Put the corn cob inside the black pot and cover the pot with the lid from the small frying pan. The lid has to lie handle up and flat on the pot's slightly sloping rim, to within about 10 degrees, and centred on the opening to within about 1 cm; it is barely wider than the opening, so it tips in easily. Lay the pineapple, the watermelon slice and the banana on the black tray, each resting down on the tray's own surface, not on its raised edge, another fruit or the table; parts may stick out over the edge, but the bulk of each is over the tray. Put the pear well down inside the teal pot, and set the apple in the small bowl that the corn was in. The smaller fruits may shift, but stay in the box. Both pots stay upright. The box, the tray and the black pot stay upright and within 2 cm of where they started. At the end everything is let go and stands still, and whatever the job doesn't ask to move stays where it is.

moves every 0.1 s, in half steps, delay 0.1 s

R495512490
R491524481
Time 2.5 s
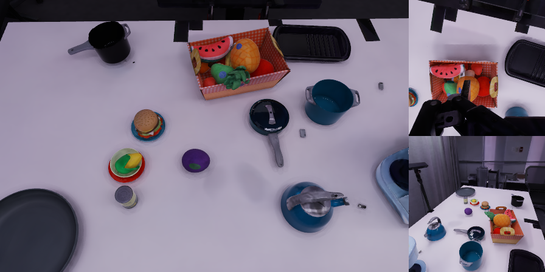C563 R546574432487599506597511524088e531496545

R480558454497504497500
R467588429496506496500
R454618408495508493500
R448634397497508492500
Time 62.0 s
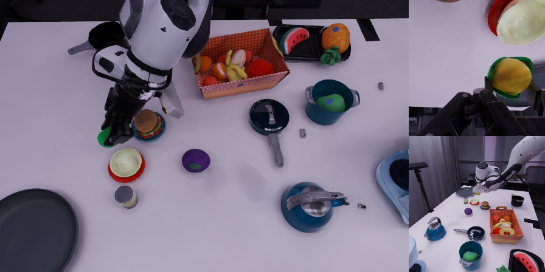C563 R439645329448582476532493405043e506544446

R486456702512506470490
R488464699510506471490
R488470696510506471490
R485472690509506473490
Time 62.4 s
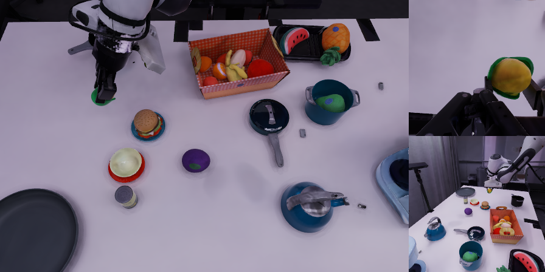C563 R432642356457589486524496403043e502526457

R484476686507506474490
R480480681506506476490
R478484678506506479490
R476486674505506480490
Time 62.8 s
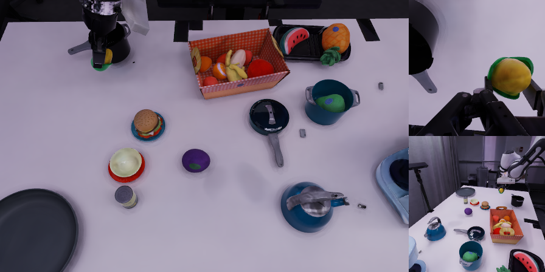C563 R427642383469595494518500402043e498516469

R475488662504506484490
R476490652504506487490
R482490625501502490490
R486488604498500493490
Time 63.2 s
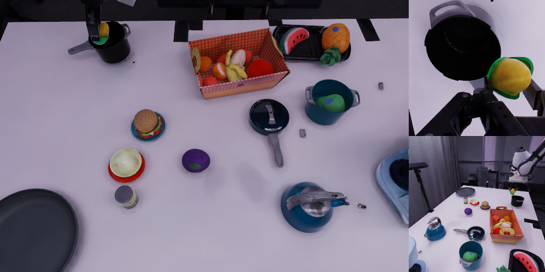C563 R421643407477597501513504401043e496510478

R492486571
R495484547496498499490
R501484523
R502482507494498503490
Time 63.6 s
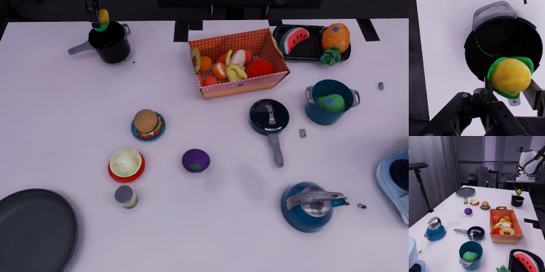C563 R420644417480598502512505401043e495508482

R501482499494498503490
R498482496494498503490
R498480496494498503490
R498480496494498503490
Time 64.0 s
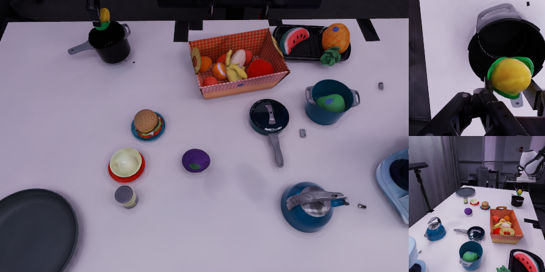C563 R420644417480598502512505401043e496508483

R500482497494498503490
R500488500
R500494503
hold
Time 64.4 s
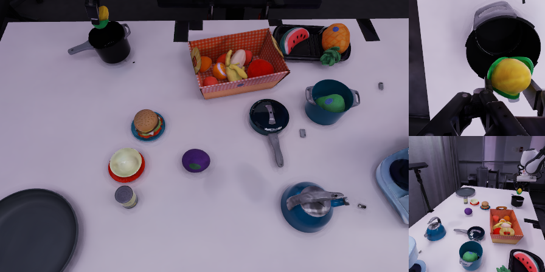C563 R420641417478598500513502401043e497507484

hold
R499504499
R498504496
R498502496
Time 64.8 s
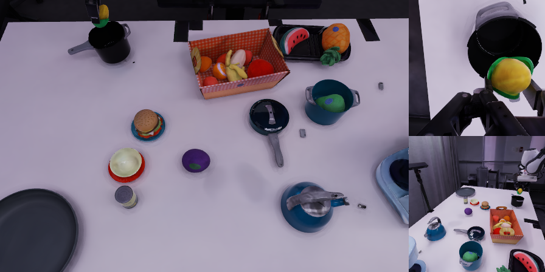C563 R420641417478598499513502401043e497506484

R497502497
R497502497
R497502497
R497502497
R497502497
R497502497
R497502497
R497502497
R497502497
R497502497
R497502497
R496516499
R496530499502504504490
R492556500502508510490
R487576502504514517490
R489588500502512515490
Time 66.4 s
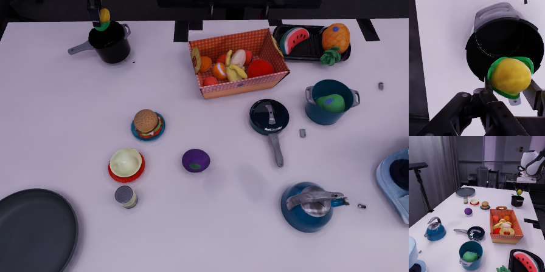C563 R420647417476597500511503401043e495509481

R493592499502510510490
R493578499502506507490
R490562499500504506490
R489544500500504506490
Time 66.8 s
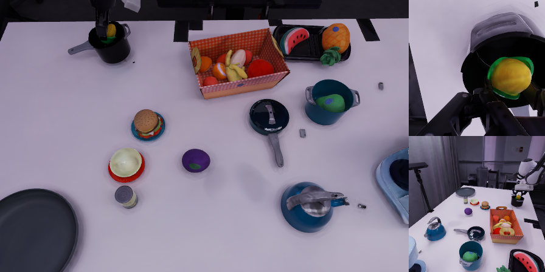C563 R420660417474596502508504400043e493515474

R490530502500502506490
R492516500
R492506500
R494498500
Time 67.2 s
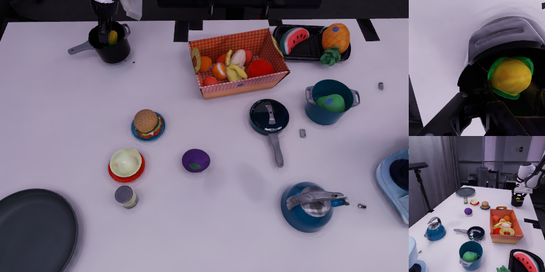C563 R420664417473596502508504400043e491518472

R494496500
R496496502
R494496503
R496498502
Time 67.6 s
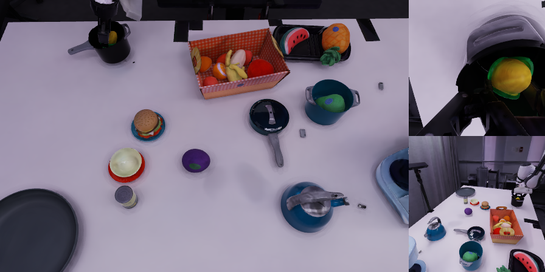C563 R419664417472596502508504400043e491518471

hold
hold
hold
hold
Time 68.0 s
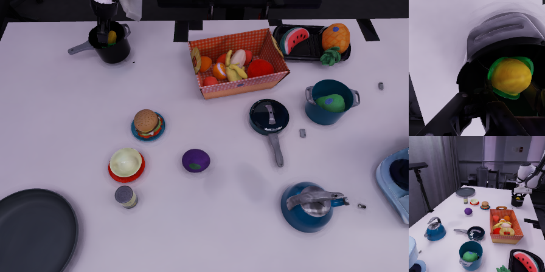C563 R419664417471596502507504400043e492518471

hold
R501500501500500500514
R501500501500500500513
R501500501500500500513
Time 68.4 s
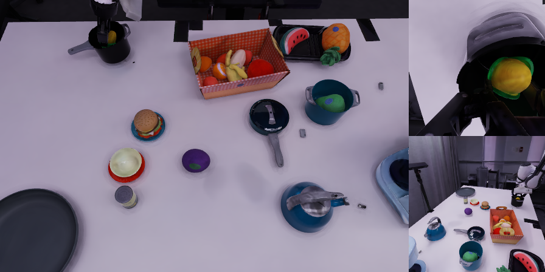C563 R419663417471596502507504400049e492518471

R501500501500500500507
hold
hold
hold
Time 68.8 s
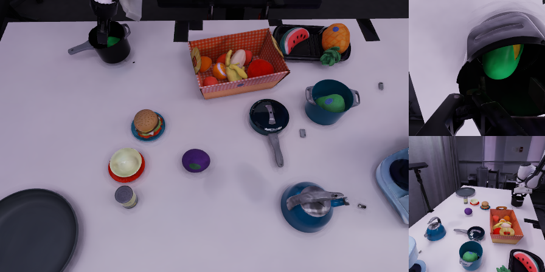C563 R419663417471596502507504400056e492518471

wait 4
R501482501
R501466499
R501422499
R503382497
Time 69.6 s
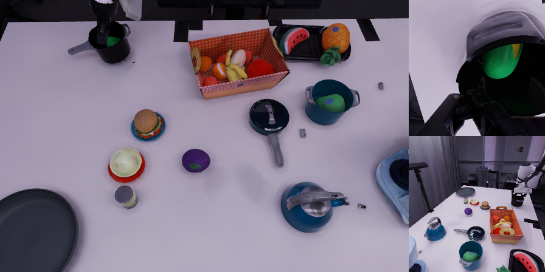C563 R418662417470595501507504400056e493516472

R554380479504490496476
R610394460509480490476
R662424445514468485480
R686448437515460484490
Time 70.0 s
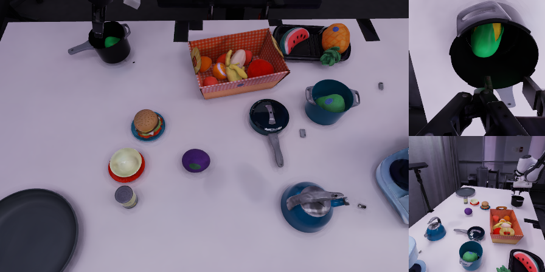C563 R426648409470595500514505401032e499510476

R689462437518452484500
R682468442518446484500
R672470443519442482500
R666470444519438482500
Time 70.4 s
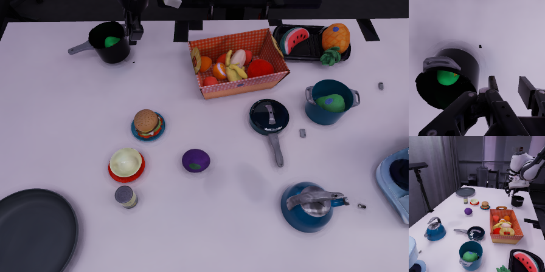C563 R453644397476597500538509408032e507506477

R665470442518434484500
R663470438518432484500
R664472434516430482500
R664474428516430482500
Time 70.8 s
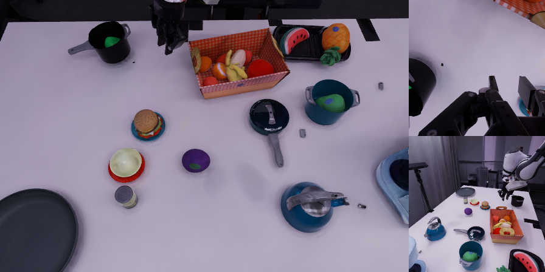C563 R478643386482598499567511426032e513505476

R663478424515430484500
R662484421513430482500
R662492418512432484500
R662498416511432483500
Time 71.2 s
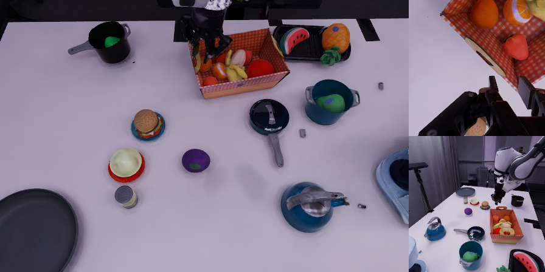C563 R503640376488599498588510454032e517506472

R661506414511436483500
R662510413511440483500
R655516414509446484500
R651520416508452486500
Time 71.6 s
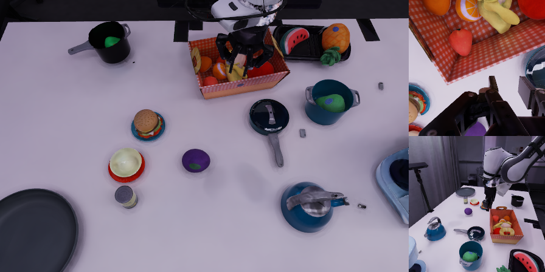C563 R527641364494600498598506483032e520512465

R627528427508462488500
R604534438508468488500
R566536455507476493500
R537532466505482494500
